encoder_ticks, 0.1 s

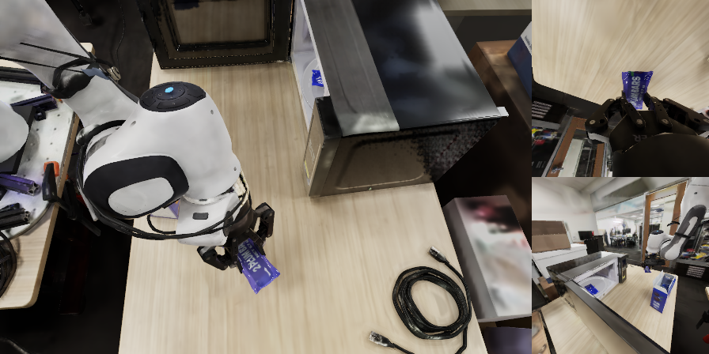R joints -27 30 -5 -125 -50 172 74, 533 -298 94, 20 -31 -93, 83 55 -1, 42. Camera 555 -446 705, 3 45 -89, 100 -6 0
1744,2386,1995,625,1485,4006,2893,42

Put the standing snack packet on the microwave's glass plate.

1854,2305,1936,566,1393,4010,2993,42
